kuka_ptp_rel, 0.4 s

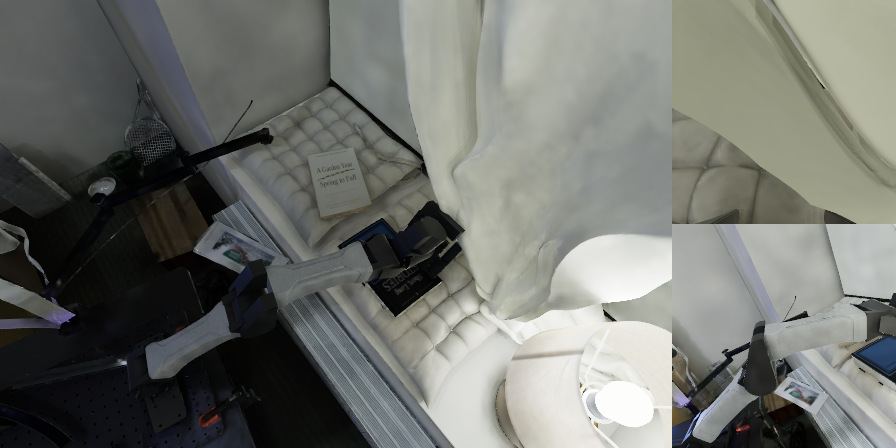R joints -7 154 143 -24 -13 -8, 682 -47 91, 82 14 -55, 16 -99 -1, 74. Camera 297 -271 891, 24 43 -87, 88 -48 0

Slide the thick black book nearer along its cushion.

PTP_REL {A1 -0.38, A2 -5.08, A3 -6.94, A4 -2.12, A5 0.04, A6 -1.09}
